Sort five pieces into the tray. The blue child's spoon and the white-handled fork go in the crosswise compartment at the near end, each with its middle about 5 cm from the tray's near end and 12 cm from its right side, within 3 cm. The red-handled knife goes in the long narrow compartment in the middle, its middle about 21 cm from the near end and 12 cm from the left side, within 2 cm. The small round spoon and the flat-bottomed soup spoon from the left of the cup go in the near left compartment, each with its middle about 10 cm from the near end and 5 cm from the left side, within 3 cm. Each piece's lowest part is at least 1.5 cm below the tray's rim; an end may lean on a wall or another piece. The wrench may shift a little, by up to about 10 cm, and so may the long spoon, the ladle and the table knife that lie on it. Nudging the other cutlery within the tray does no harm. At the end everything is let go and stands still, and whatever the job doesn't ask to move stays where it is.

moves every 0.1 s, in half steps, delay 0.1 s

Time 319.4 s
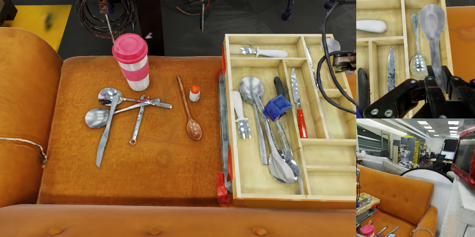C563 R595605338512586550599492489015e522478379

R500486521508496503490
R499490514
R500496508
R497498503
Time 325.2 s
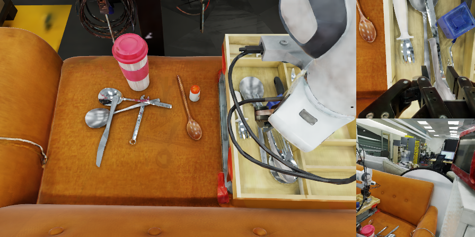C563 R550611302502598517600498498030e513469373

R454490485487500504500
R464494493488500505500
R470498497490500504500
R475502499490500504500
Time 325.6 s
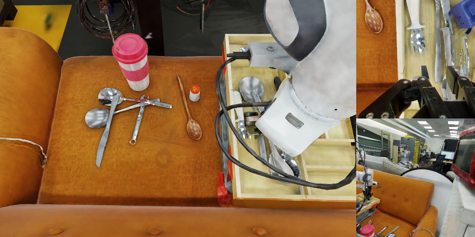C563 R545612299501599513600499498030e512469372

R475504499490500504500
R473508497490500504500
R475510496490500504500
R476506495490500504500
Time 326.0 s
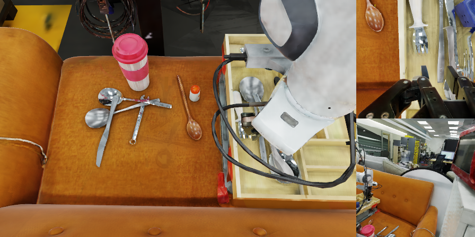C563 R544614299501599511600499498030e512469372

R478502496491498505500
R479498498493498504500
R482494498493500504500
R482494498493500504500
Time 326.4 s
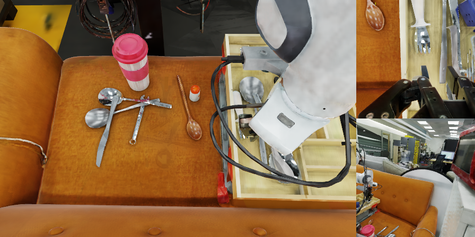C563 R544615299501599510600499499030e512470372

R482494498493500504500
R484494501
R490492504
R496488504
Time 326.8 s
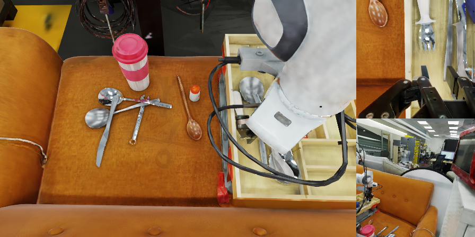C563 R542616298499600507600501499030e513470373

R498488504
R500488503
R501494501
hold
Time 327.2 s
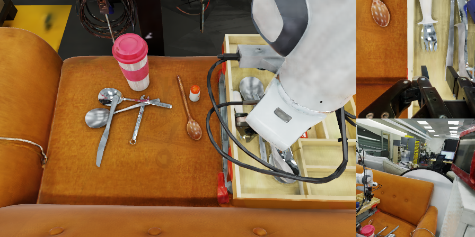C563 R541614298498600506600502499030e513468373

hold
R501504501
R503504500
R503504500
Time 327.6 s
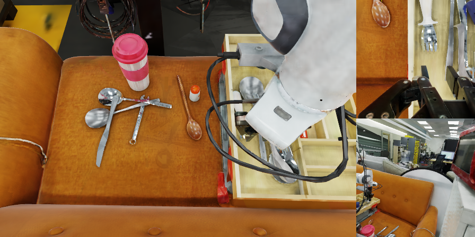C563 R541614298499600507600502499030e513468373

R504502499
R503502500
R503502500
R501502499
R501502499
R501502499
R501502499
R501502499
R503522497
R503542494
R503556494
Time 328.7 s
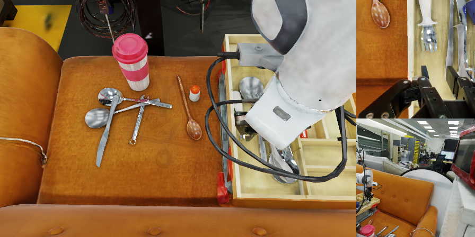C563 R541615299499600507600501499030e513468373

R505566493
R506560492
R508550488
R505536485
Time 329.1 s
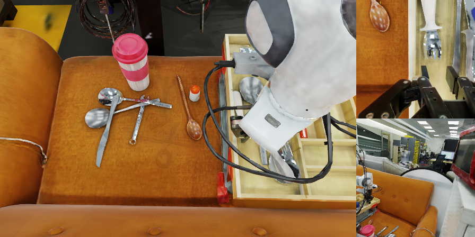C563 R540622300498600508600502499030e513474373

R502528482
R498522483
R496522484
R498522489
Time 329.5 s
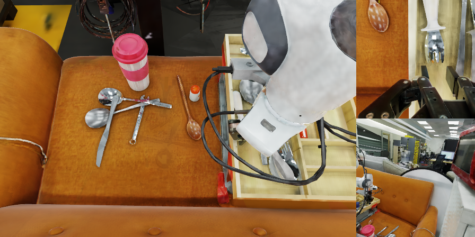C563 R540625300498600508600503499030e513477372

R499522493
R500520506
R501516516
R500512524
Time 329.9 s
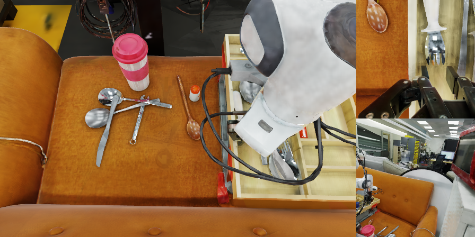C563 R540627301498600508600502499030e513478372

R499508528
R499502528
R497498524
R499492523
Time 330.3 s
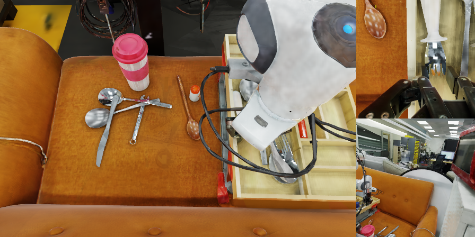C563 R540629304499600508600502498030e514478373

R499490523
R499490525
R499490523
R499490520
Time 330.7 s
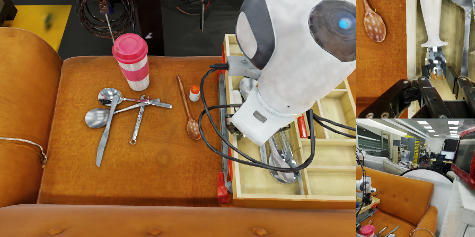C563 R540629306499600507600501498030e514477373

R498492518
R498492515
R498494513
R498494513501500499470
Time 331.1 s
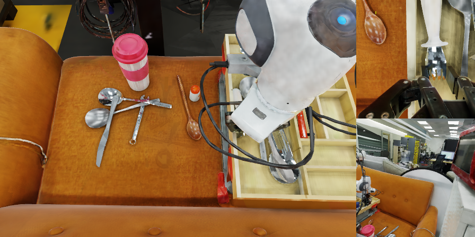C563 R540629307499600507600501498030e514476373

R499494511501500499470
R498494513500500500473
R497494511500500500473
R498494510500500500473
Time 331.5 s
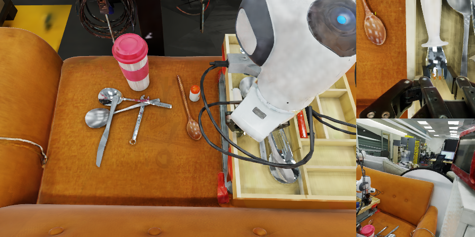C563 R540629307499600507600501498027e514476373

R498494507
R500494503
R501494499
R502496496
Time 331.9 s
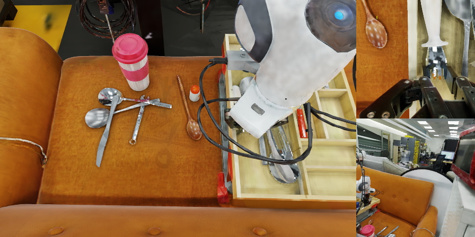C563 R540629309499600508600501498027e514475373

R502498496
R502500496
hold
hold
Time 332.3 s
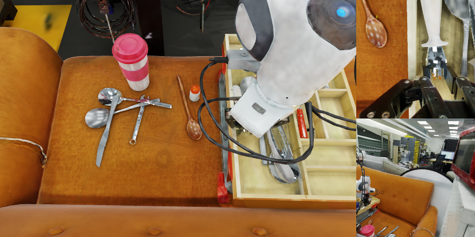C563 R540628309499600507600501498027e514474373

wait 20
R500482500
R501460499
R506426497500492497490
R508396500500486497490
R510384520503472497490
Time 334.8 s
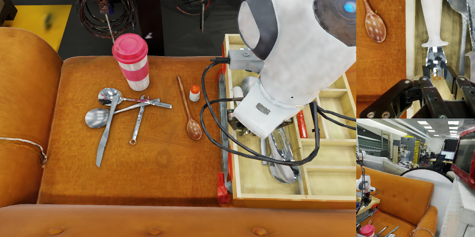C563 R541625306499600505600501500027e515472374

R511384542504460499490
R515404570504452499490
R520424590504446499490
R525448605504444499490
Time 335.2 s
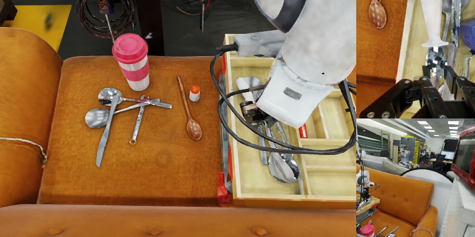C563 R546612306501600504598498519027e515462376

R528464605503444497490
R529474603502444496490
R529478600499442496490
R529476598499442496490
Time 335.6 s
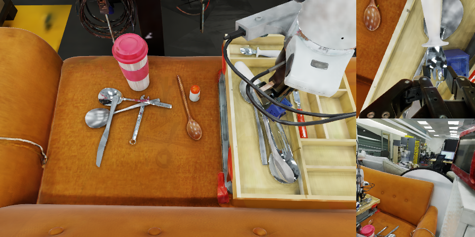C563 R552610319501600506589496545027e516455379

R530474595499442496490
R532472595497442494490
R533470592497442494490
R531472593499442493490
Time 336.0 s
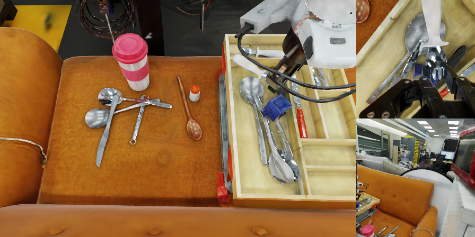C563 R558610331502600506573495568027e517453381

R533472592499442493490
R533472592499442493490
R533472589497442494490
R534470591497442494490
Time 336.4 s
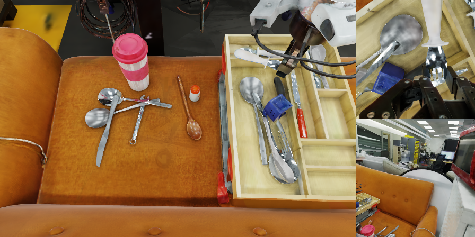C563 R564610342503600507551493586027e518451383

R534470588497444494490
R524470568497458494490
R520472560499462496490
R516472553499464496490
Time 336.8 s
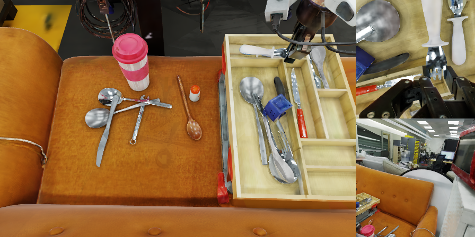C563 R570610353504600507529492595027e520450385

R515472552499466496490
R512472546497472494490
R511474542499474496490
R508476539497478497490
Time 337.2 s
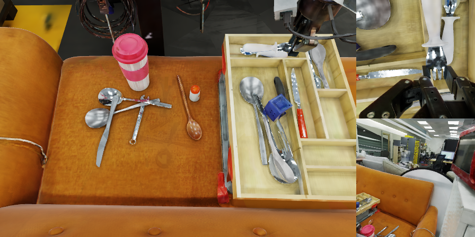C563 R573610358504600508515492599027e521449386

R507476534497480497490
R508478533497482497490
R507478531499482496490
R506480530499482496490
